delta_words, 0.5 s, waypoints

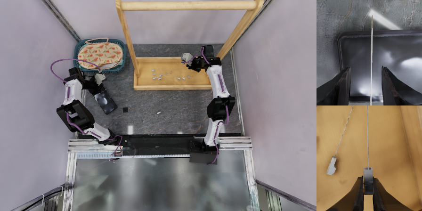R 230 898 466, -46 81 37, 27 -27 92, 8. L -405 942 323, 38 88 28, 58 1 -81, 30. Camera 1004, 0 98 21, 100 0 0

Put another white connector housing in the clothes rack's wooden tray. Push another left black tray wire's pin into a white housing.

R right 11 down 73 near 6 tipnear 5 cw 4 tipright 2 close 8 L right 3 down 11 near 3 tipnear 1 cw 1 tipright 2 open 1
